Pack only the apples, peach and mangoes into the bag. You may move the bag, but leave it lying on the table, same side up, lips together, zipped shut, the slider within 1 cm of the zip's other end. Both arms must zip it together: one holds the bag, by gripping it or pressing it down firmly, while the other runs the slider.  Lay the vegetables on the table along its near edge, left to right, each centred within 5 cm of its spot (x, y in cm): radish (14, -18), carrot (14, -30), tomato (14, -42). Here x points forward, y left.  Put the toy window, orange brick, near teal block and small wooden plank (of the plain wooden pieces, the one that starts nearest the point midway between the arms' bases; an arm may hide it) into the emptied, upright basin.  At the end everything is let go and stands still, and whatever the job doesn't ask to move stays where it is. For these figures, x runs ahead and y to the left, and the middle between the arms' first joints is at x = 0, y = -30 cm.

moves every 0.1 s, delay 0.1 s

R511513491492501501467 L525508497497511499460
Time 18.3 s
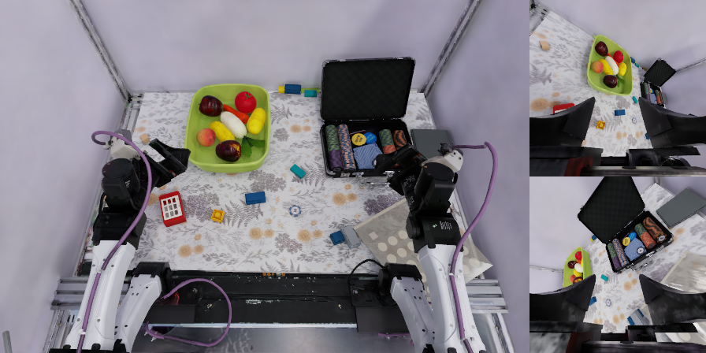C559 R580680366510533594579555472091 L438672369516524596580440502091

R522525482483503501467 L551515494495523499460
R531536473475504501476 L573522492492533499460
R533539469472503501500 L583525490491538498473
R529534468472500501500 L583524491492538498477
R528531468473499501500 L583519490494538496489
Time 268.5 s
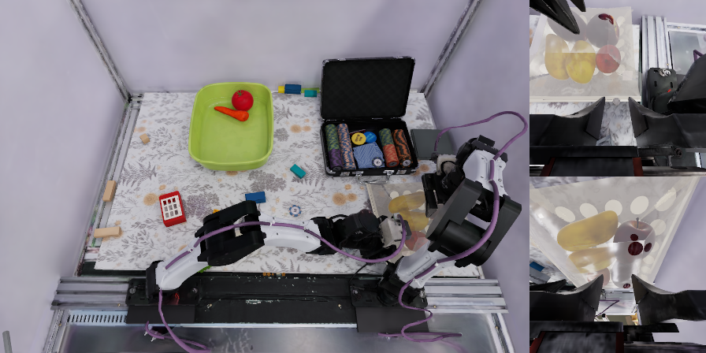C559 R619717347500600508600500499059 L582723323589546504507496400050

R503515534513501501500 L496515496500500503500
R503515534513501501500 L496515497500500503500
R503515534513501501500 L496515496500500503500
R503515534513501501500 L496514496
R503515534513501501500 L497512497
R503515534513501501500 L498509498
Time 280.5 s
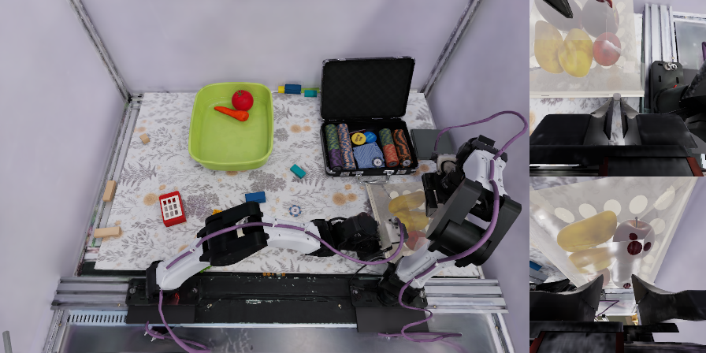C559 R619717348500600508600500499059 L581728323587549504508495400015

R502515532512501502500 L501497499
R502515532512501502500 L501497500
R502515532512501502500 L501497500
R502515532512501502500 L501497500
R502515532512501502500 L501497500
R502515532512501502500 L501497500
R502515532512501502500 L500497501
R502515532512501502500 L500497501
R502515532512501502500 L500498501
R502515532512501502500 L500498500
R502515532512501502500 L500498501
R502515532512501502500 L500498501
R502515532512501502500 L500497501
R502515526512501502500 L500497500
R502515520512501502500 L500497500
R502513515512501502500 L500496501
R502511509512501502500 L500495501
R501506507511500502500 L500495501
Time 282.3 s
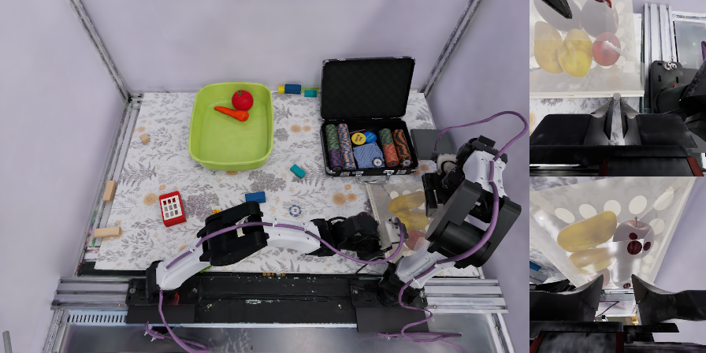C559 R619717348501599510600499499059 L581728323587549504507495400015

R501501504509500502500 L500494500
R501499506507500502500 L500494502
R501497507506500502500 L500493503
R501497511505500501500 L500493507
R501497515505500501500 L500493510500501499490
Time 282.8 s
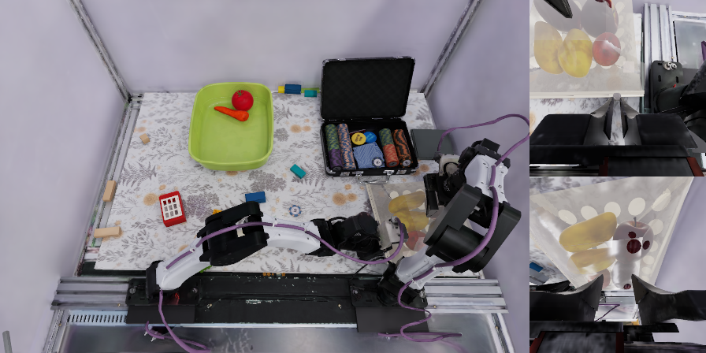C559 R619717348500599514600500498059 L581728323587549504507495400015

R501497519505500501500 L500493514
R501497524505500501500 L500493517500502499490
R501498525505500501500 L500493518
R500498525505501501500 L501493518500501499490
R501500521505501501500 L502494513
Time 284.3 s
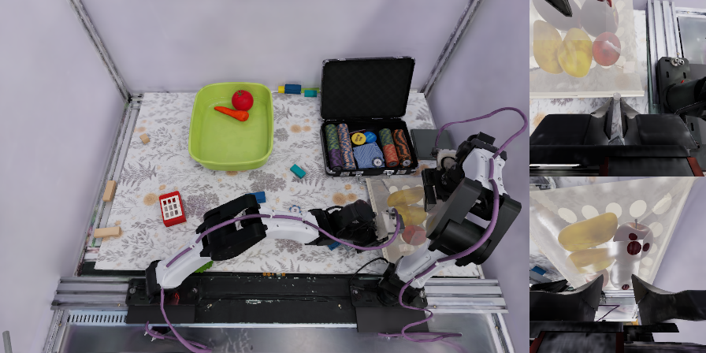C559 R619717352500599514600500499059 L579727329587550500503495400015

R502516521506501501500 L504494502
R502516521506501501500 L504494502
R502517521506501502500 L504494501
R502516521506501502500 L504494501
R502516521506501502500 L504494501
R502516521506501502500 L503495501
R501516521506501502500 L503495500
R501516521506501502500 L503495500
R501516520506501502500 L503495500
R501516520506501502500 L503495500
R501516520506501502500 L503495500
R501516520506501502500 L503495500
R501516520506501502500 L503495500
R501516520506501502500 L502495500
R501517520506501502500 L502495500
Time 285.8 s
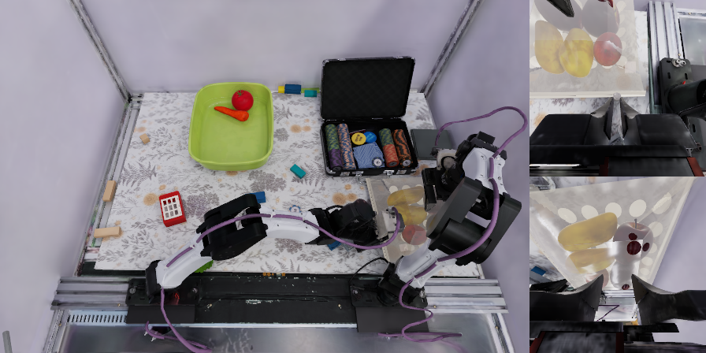C559 R620717352500599514600500499059 L579728329587550501504495400015

R501516520506501502500 L502495500
R501516520506501502500 L502496500
R501517520506501502500 L502496496
R501517520506501502500 L502496492
R501516520506501502500 L502497487
R501516520506501502500 L501497484
R501517520506501502500 L501497479499500499490
R500517519506501502500 L500498475
R500517519506501502500 L499498474
R499517520506501502500 L498499475498502499490
R499517519506501502500 L498498476498503499490
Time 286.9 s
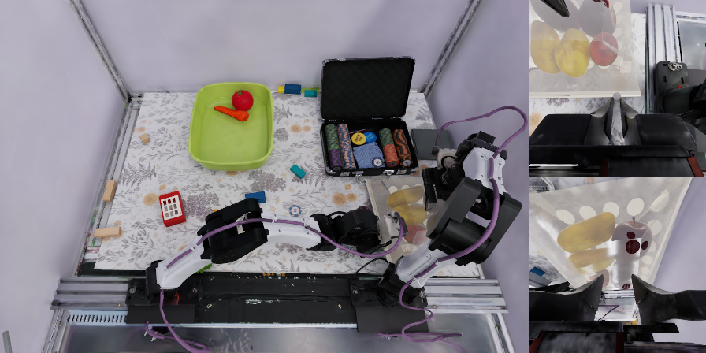C559 R620717353501599514600499499059 L581727326587549503507495400015

R499517519506501503500 L497498480498503500490
R499517519506501503500 L496498480498504500490
R498517519506501503500 L496499478498504500490
R498517519506501503500 L495499476498504500504
R498517519506501503500 L495499476498504500500
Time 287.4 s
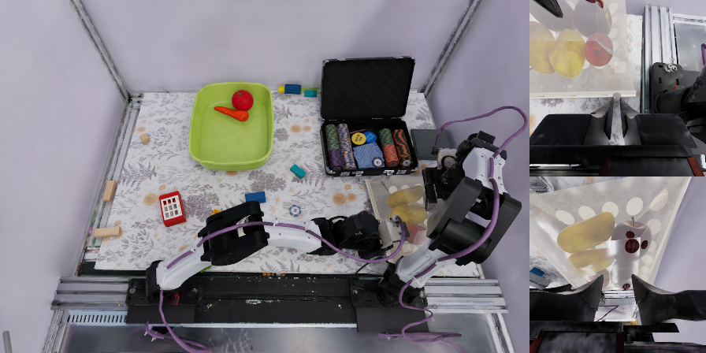C559 R620717353501599514600499499059 L581728323588548504507494400015

R498517519506501503500 L495499478498504501500
R498517518506501503500 L494499482499504501490
R498517518506501503500 L494499485499503501490
R498517518506501503500 L493499487499503501504
R498517518506501503500 L493499487499503501500
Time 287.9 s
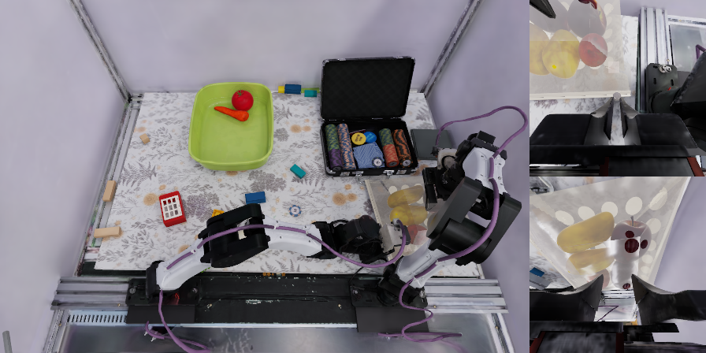C559 R620717353502599514600499499059 L582728321588548503507493400015

R498517518506501503500 L493499487499503501500
R498517518506501503500 L493499488499503502490
R498517518506501503500 L493499490499503503490
R498517518506501503500 L493500494499502504504
R498517518506501503500 L493500497499502504500
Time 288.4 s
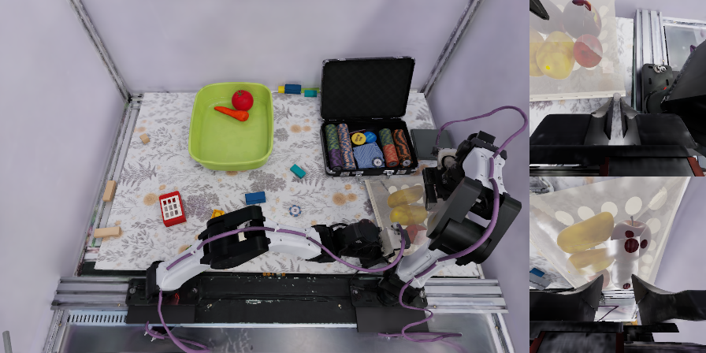C559 R620717353502599514600499499059 L582727318589546502505493400015

R498517518506500503500 L494500499499501503500
R498517518505500503500 L494500500500501503490
R499517518505500503500 L495500500
R499517517505500502500 L497500499500501502504
R500517517505501502500 L499500498
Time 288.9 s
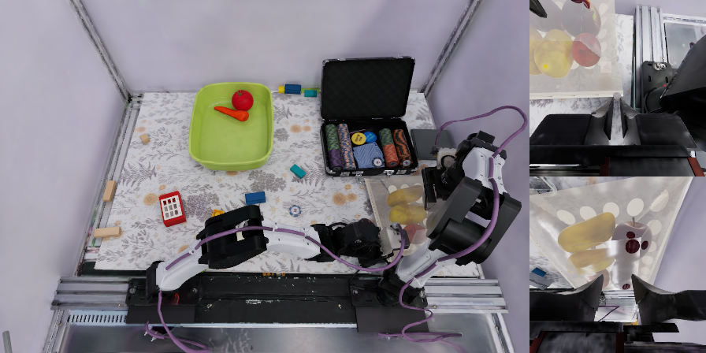C559 R620717353500599515600500499059 L581727318588548501505493400014

R501517517505501502500 L500500497
R501517517505501502500 L500500497
R501517517505501502500 L500500497
R501517517505501502500 L500500498499501500514
R501517517505501502500 L501500500499501500514
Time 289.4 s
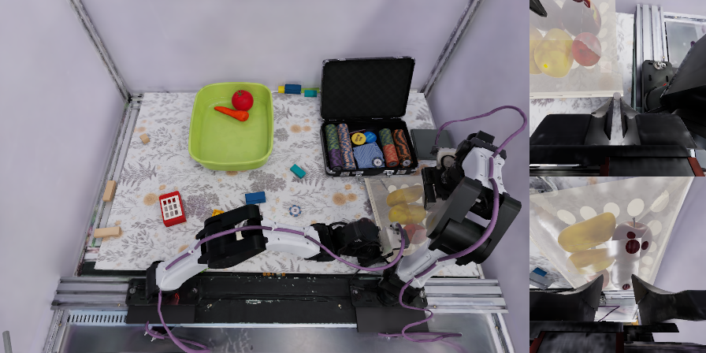C559 R619717353500599515600500499059 L580727318587549501505493400015

R501517517505501502500 L497499502499501500511
R501517517505501501500 L493507509
R501511512505501501500 L487516516501496505500
R501506507505501501500 L481521520501495507500
R501492505505501502500 L474517525501493510500
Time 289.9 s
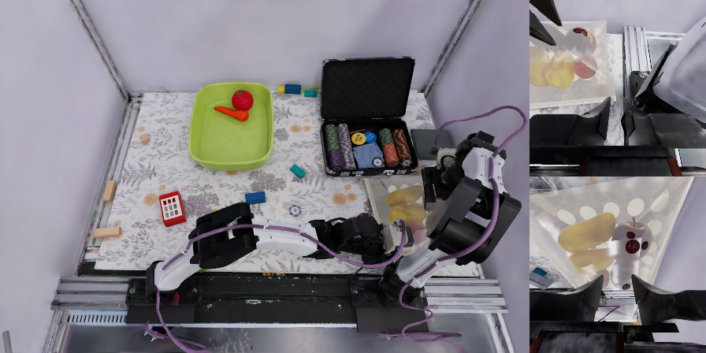C559 R619717353500599514600500499059 L581716315591542495498491400027

R500478504505500502500 L470510529501490512500
R499464506505500502500 L462508533501486516500
R499451507505500501500 L454511535501481521500
R498443514506500501500 L443524535500475528500
R494442516505500501500 L435537534499470535500
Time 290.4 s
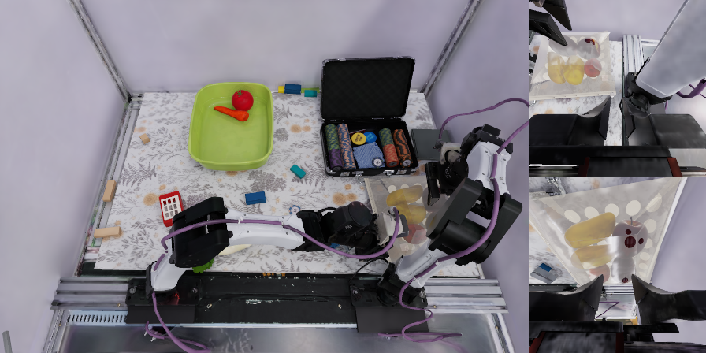C559 R620710354500599515600500499059 L573701316591542497501490400027

R489444519504500502500 L429554535498466539500
R486448521502501503500 L426566535498465542500
R486468515500501504500 L427575535499465542500
R490486507499502505500 L427579533500466541500
R492499499498503505500 L442570528502473534500
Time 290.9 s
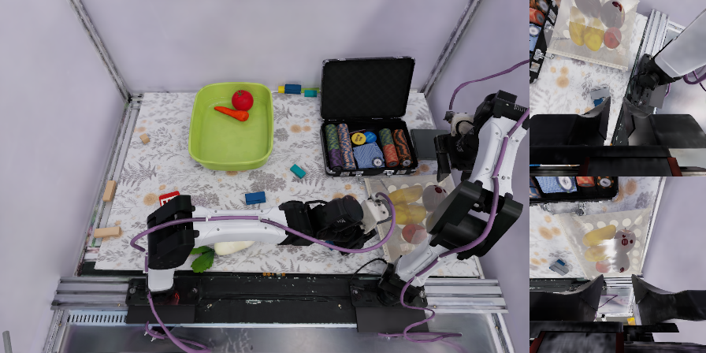C559 R619690362502598520600498501059 L555701322575564517531488406027

R495500500500503504500 L455558523503480527500
R497500504501503503500 L468547520504486521500
R498499506502502502500 L475542518505490517500
R499499506502502502500 L478540518505491515500
R499498506503501501500 L480538517505492515500
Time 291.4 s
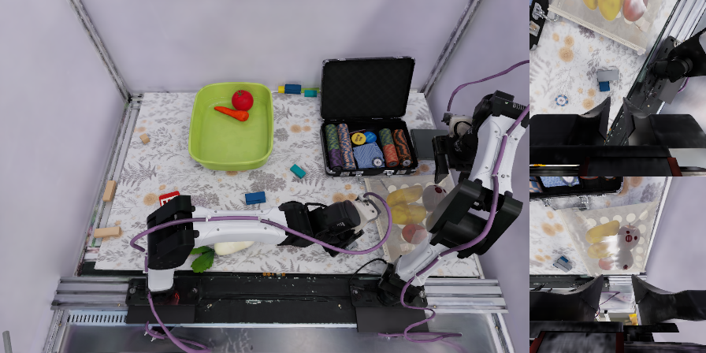C559 R617691360500599516600500499059 L547707323563574524545491411027

R499497505503500501500 L482537516505493514500
R500497503 L485533514504494512500
R500498503 L490528512503496509500
R501498502 L493519508502497506500
L498506504
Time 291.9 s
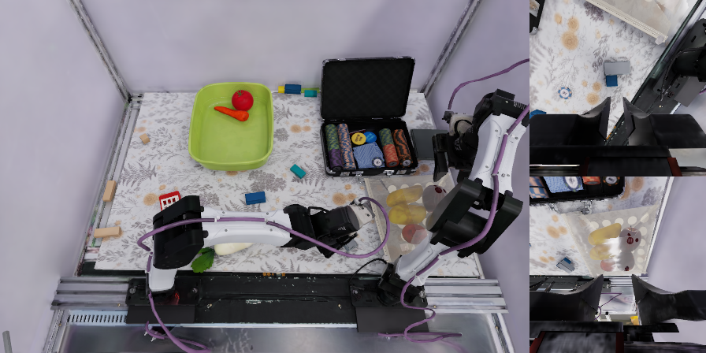C559 R617690361498598518600502499059 L542716326552580529550499413027

L502497502
L504495501
L504495500
L504495500
L504495500
L504495500
L504495500
L504495500
L504495500
L504495499
L503496500
L503496499
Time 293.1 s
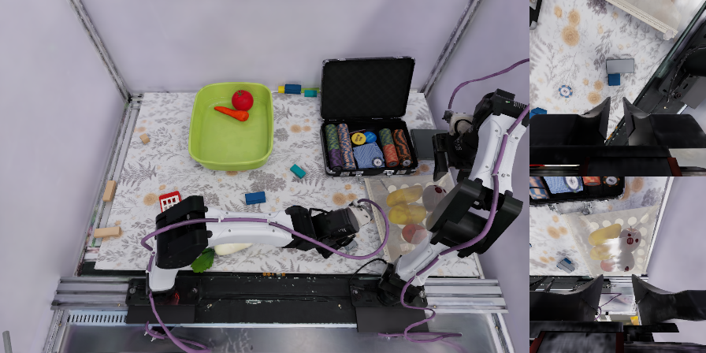C559 R617690362498598519600502499059 L541717326550581531551501414027

L503496499
L502496499
L502497499
L501497499
hold
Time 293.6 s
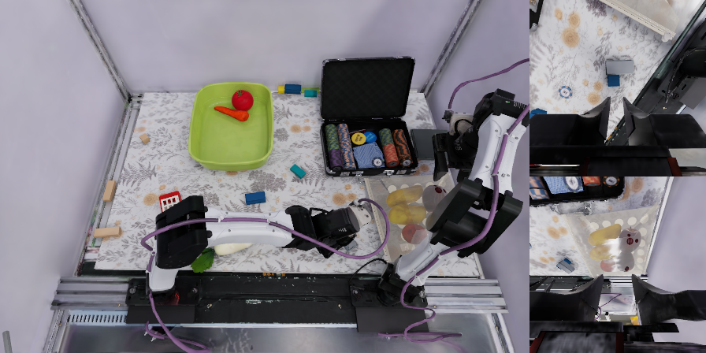C559 R617690362498598519600502499059 L542717326551581530551501414027

hold
L503509505500499499526
L505519511500499500526
L507528514500498500520
L506538513
L502538508500499503500
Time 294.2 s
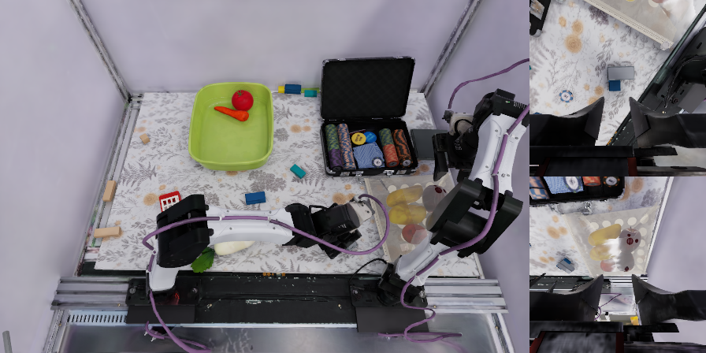C559 R617690362498598519600502499059 L544717329553579532552499415053

L500537503500500504500
L499533502500501504500
L498534502500501504500
L495534501500501505500
L493533501500501506500
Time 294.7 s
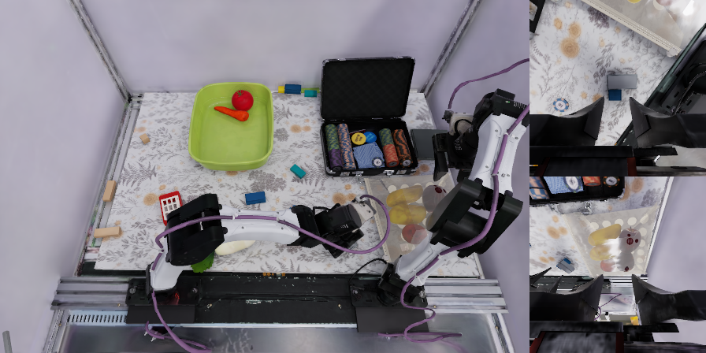C559 R617690362498598519600502499059 L548723331554577532553498415053

L492531501500501506500
L491532501500501506500
L491534501500501506500
L491535501500501507500
L490533500499501507500
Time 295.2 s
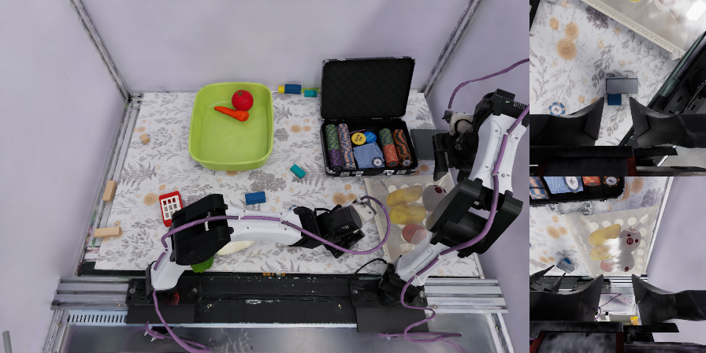C559 R617690362498598519600502499059 L549726332555577532553498415053

L489530500499501507500
L489526500500501506500
L489523500500501506500
L489523499500501506500
L488523499500501506500
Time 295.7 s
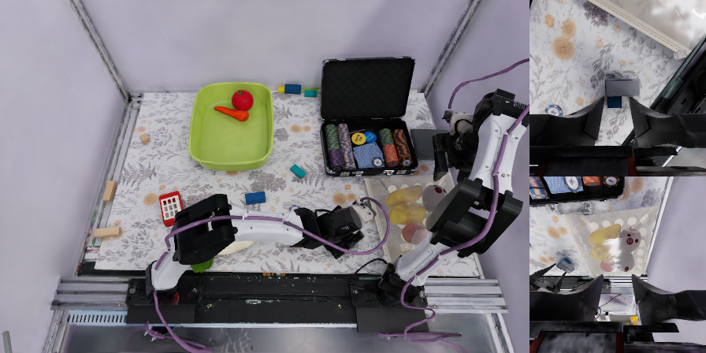C559 R617690362498598519600502499059 L549729332554578532553498415053

L490518499500501505500
L494509500
hold
L502496501
L501497501
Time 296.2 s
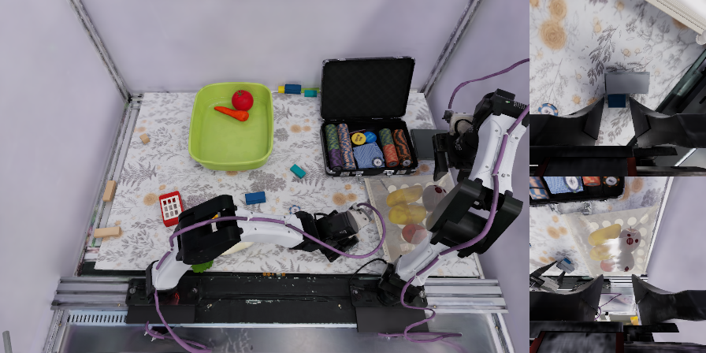C559 R617690362498598519600502499059 L546735332550581531552500415053

L501497500
L501497500
L501497500
L501497500
L501497500
L501497500
L501497500
L501497500
L501497500
L501497500
L501497500
L501497500
L501497500
L501498500
L501498500
L501498500500500500464
L501498500500500500464
L501498500500500500473
L501498500500500500487
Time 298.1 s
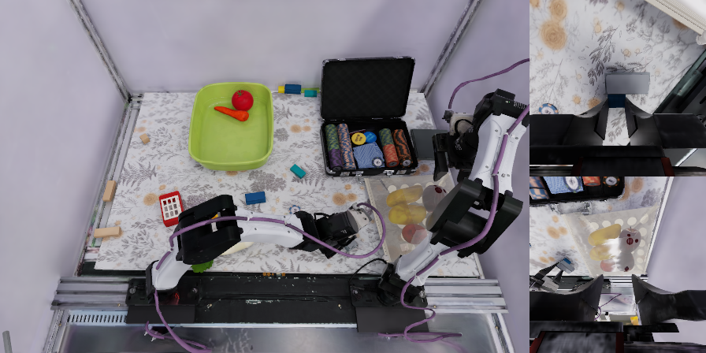C559 R617690362498598519600502499059 L546735332550581531552500415031

L501498500500500500487
L501498500500500500487
L501498500
L501498500
L502496501500501500490
L503494502500503500490
L505494506500508500490
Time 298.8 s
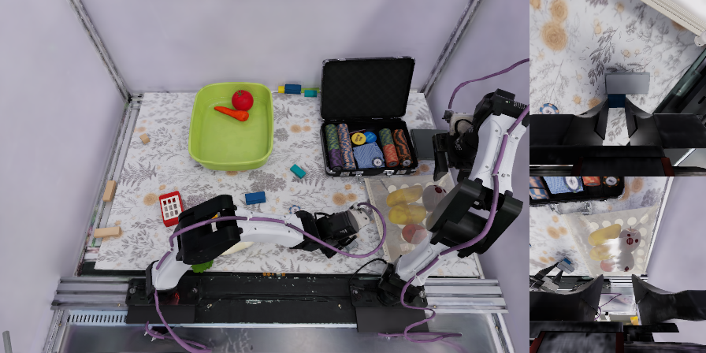C559 R617690362498598519600502499059 L546734332550581531552500415031

L506496508500511500490
L505499508500513500490
L504503507500514501490
L505507504500514501490
L506508502500513501490
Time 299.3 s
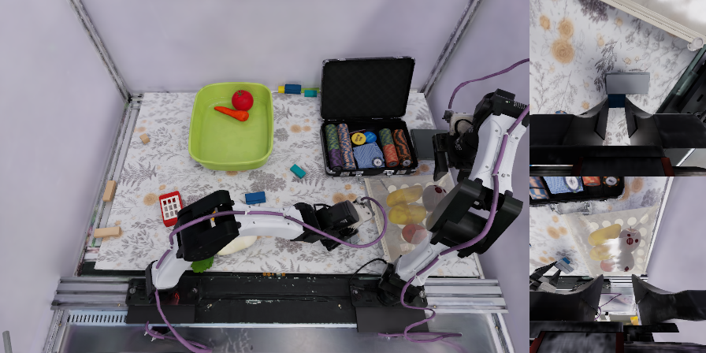C559 R617690362498598519600502499059 L548731336554580527544500410031

L504511501499510501490
L502516499499507502490
L500518498499505502490
L500518498499504502490
L501516498499503502490
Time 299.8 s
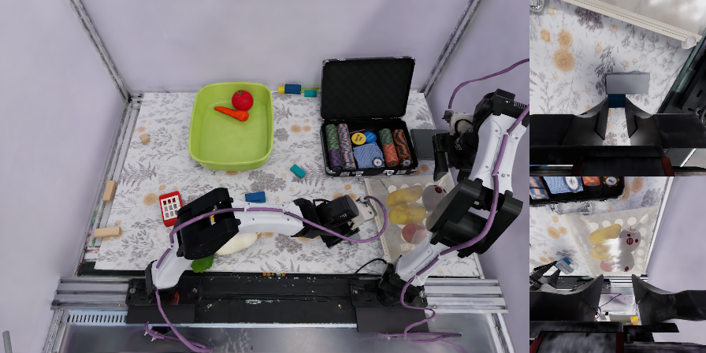C559 R617690362498598519600502499059 L549730337556579523537500407031

L501515498499503502490
L501515499
L501515499
L501513499
L501507500
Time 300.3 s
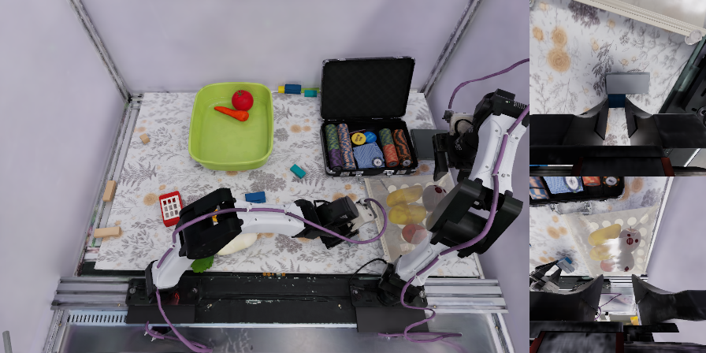C559 R617690362498598519600502499059 L549733336555581521535500406031

L502501501
L502498501
hold
hold
hold
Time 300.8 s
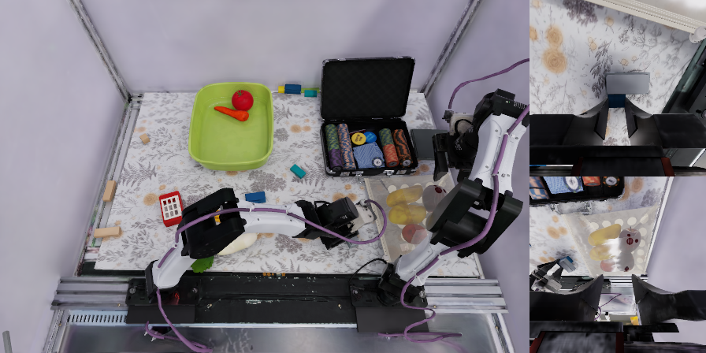C559 R617690362498598519600502499059 L549734336556581520534500406031

hold
L499499500500499500540
L499500500500499500540
L499500500500499500540
L499500500500499500522
L499500500500499500518
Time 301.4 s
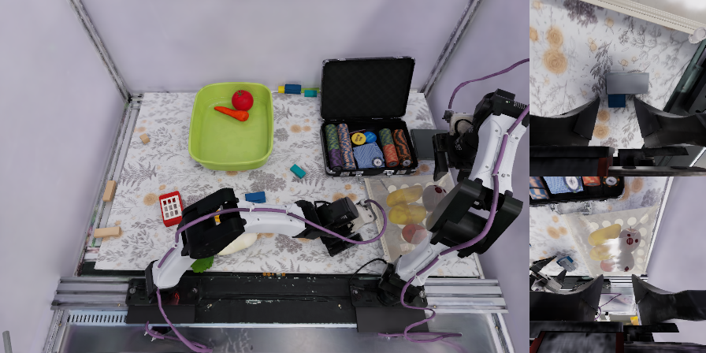C559 R617690362498598519600502499059 L550734336556580520534500406075

L499500499500499500511
hold
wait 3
L496494499
L494489498
L489473498
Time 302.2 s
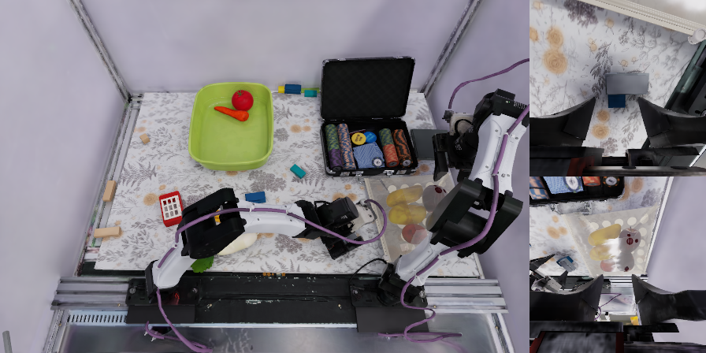C559 R617690362498598519600502499059 L550734336556580520534500406089

L484458497
L479439502
L479426508501499499500
L474425526501495497500
L470428542502491496500
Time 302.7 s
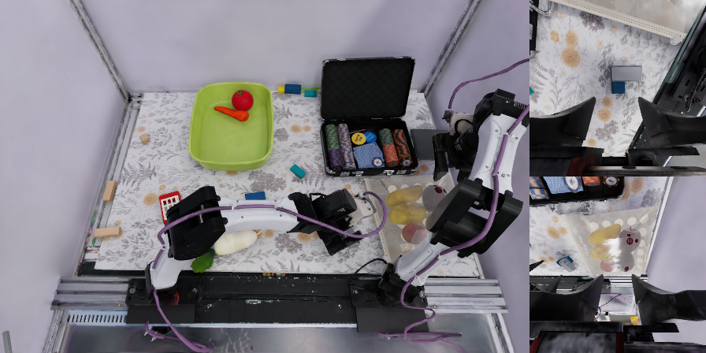C559 R617690362498598519600502499059 L546720337557580521536500407089

L461444558502487496500
L458456566503485497500
L458470569503485496500
L460480570504485496500
L462485571505486496500
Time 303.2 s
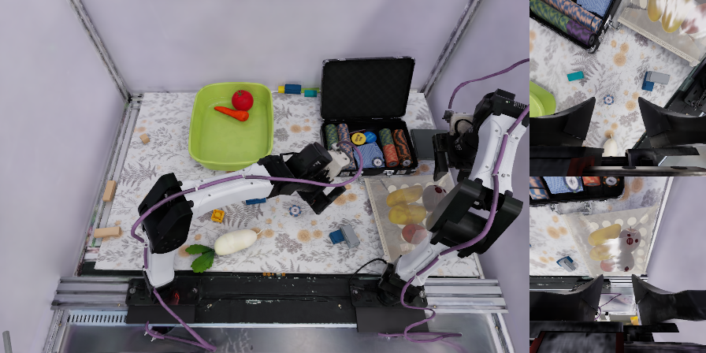C559 R617690362498598519600502499059 L532703361555575536555499417089

L464487571506486495500
L466488572507486494500
L468489573507486493500
L469491574507487494500
L470494576507487494500
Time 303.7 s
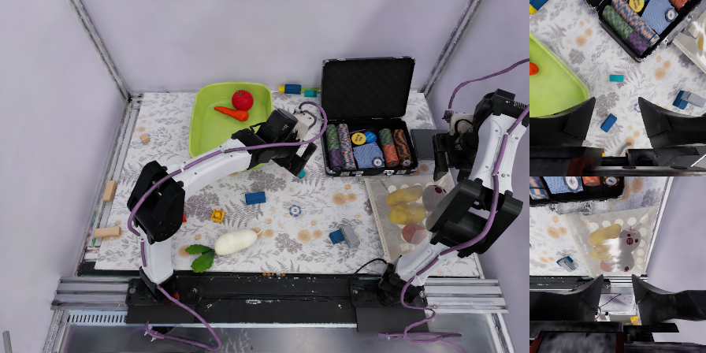C559 R617690362498598519600502499059 L515700389548570553574500433089

L471496578507488495500
L470496577508488495500
L469495577508489495500
L468493577509489496500
L468494578509489496500
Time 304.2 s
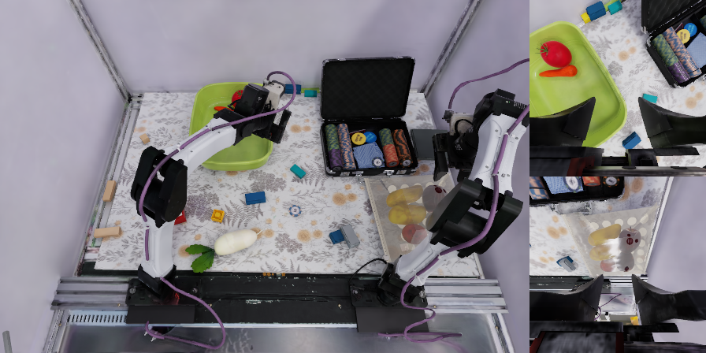C559 R617690362498598519600502499059 L498700417539564566587499450089

L466497577509490497500
L465505575509490497500
L464511574508491498500
L465518573508491498500
L466522573508492498500
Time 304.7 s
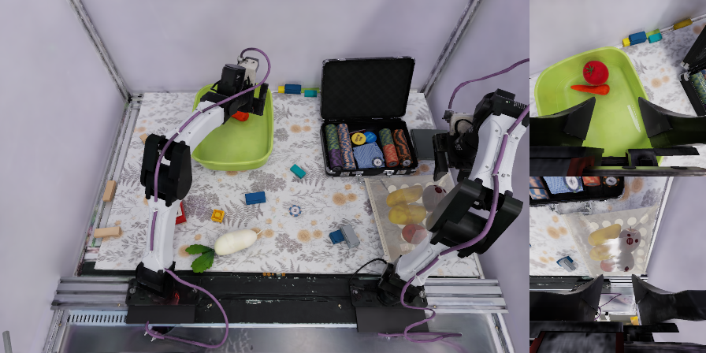C559 R617690362498598519600502499059 L482702446529556578594499466089

L478516550507496499500
L490508527505499500500
L501498508503502500500
L508489504504503500500
L510488503504503500500
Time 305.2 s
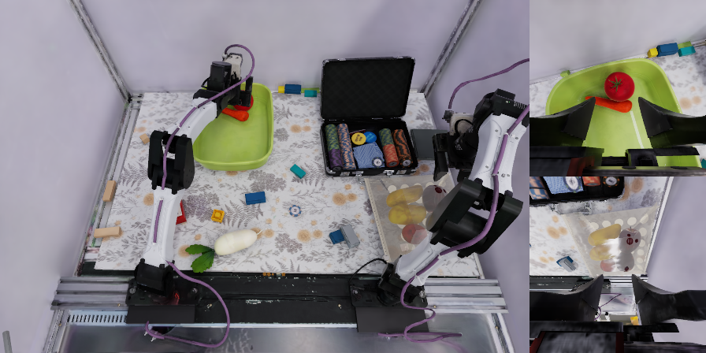C559 R617690362498598519600502499059 L471711460522553582597498475089

L510489503504503500500
L509491502504503500500
L506495501502503501500
L502499501
hold
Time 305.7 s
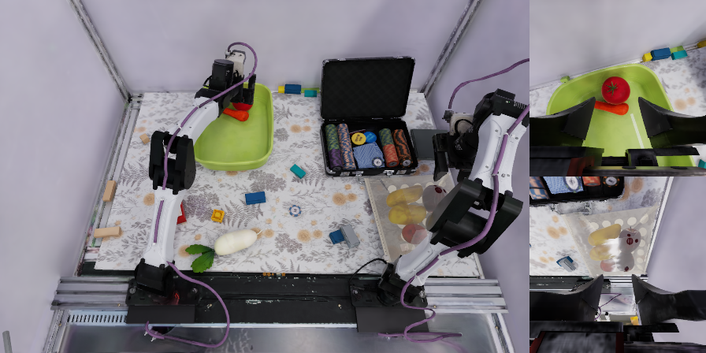C559 R617690362498598519600502499059 L474707461524550583596499472089

L497504500
L497509498
L497511498
L497510498
L497510498
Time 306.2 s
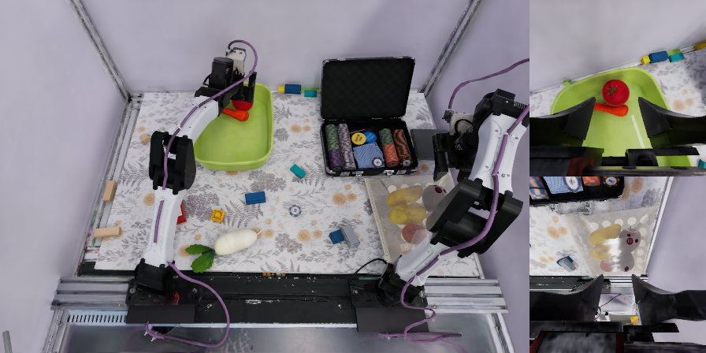C559 R617690362498598519600502499059 L474705462525548584596500471089

L497509498
L497506499
L498503499
L498502499
hold
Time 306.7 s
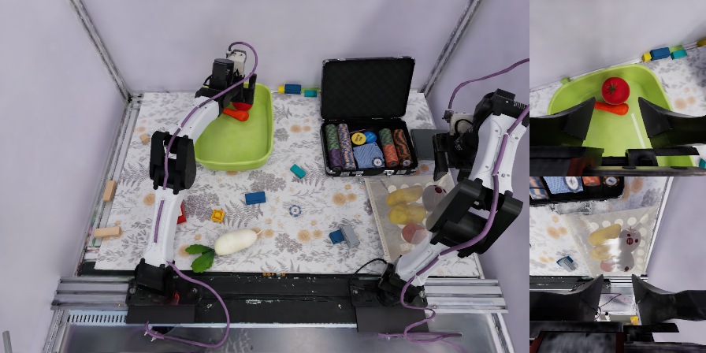C559 R617690362498598519600502499059 L474707461525550583596500471089

hold
L500514506503499499500
L500527513505499498500
L500533517507499497500
L502531520507500497500
L503524518506500497500
L503511518507500497500
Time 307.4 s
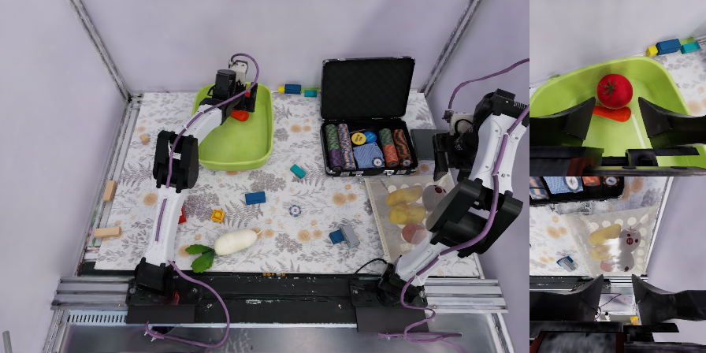C559 R617690362498598519600502499059 L475720463525550583596500471089

L503497516507500497500
L503489516508500497500
L504484517509500497500
L504483517509500497500
L504486516507500497500
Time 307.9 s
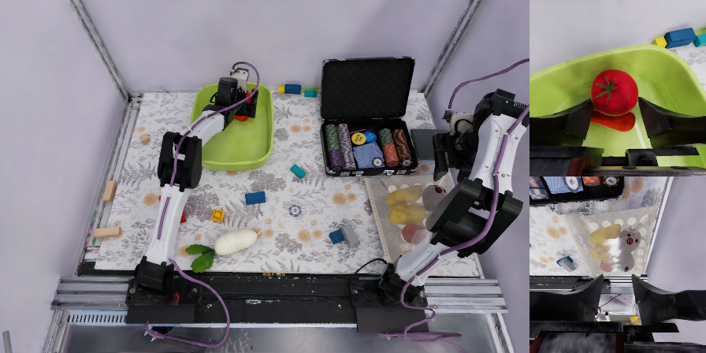C559 R617690362498598519600502499059 L475728465525550583596500471089

L503490514506500498500
L503491513506500498500
L502492512505500498500
L502489511505500498500
L502486511506500498500
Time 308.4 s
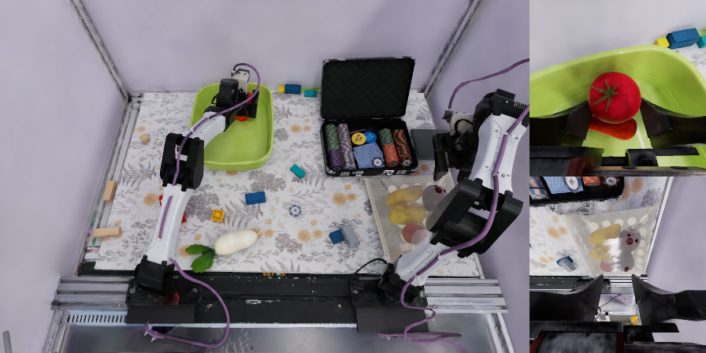C559 R617690362498598519600502499059 L476731467525549584596500471089

L501484509505500498500
L501483509505500498500
L501484509505500498500
L501483509505500498500
L501486507505500498500
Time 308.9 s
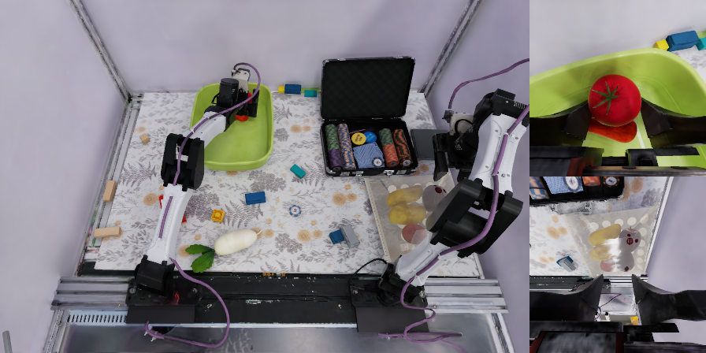C559 R617690362498598519600502499059 L476730468526547584596500471089

L500490505503500499500
L500495503
L500497501
hold
L500502499
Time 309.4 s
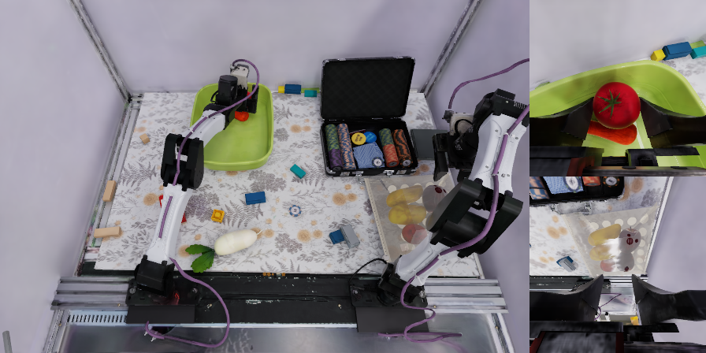C559 R617690362498598519600502499059 L476726470526544586596499471089

L500502499
L500502499
L500502499
L500502499
L500502499
L500502499
L500502499
L500502499
L500502499
L500502499
L500502499
L500502499
L500502499
L500502499500500500478
L500502499500500500478
L500502499500500500483
L500502499500500500487
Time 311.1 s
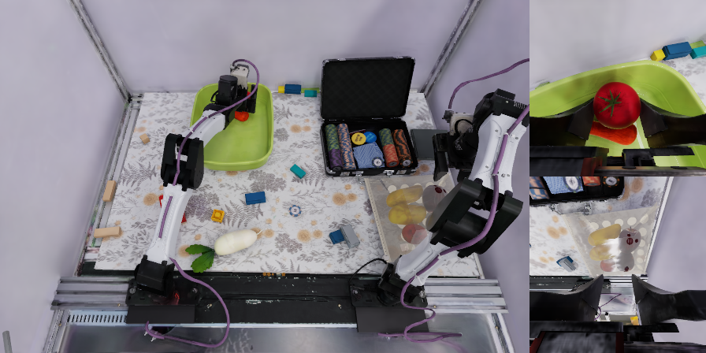C559 R617690362498598519600502499059 L476726470526544586596499471081

L500502499500500500488
L499502499500499500488
hold
hold
L498487498
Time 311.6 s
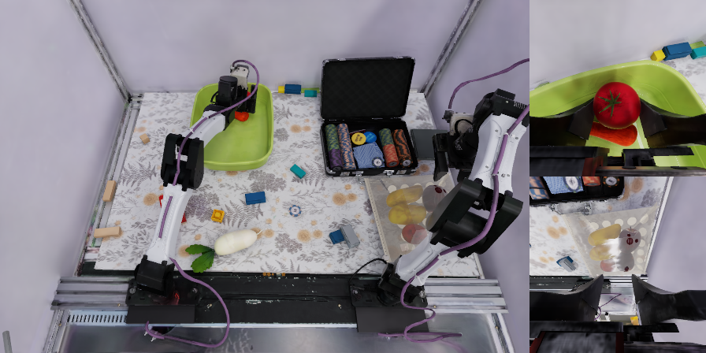C559 R617690362498598519600502499059 L476726470526543586596499471080

L498473497
L497457492
L496441486
L495425476
L495411469
